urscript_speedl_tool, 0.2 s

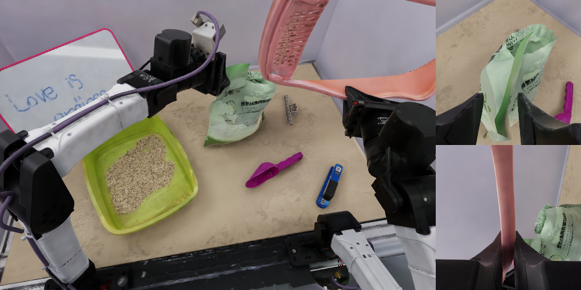R 278 384 395, 24 13 96, 4 99 -15, 9. L 6 462 533, 61 34 72, 78 -11 -61, 40. Camera 749, 0 82 57, 100 0 0

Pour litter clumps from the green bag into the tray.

speedl(in_tool([0.000, 0.000, 0.000, 0.00, 0.00, 0.00]), a=5) # right
rq_move(255) # right
speedl(in_tool([0.000, -0.004, 0.014, 0.08, -0.52, -0.04]), a=5) # left
rq_move(140) # left
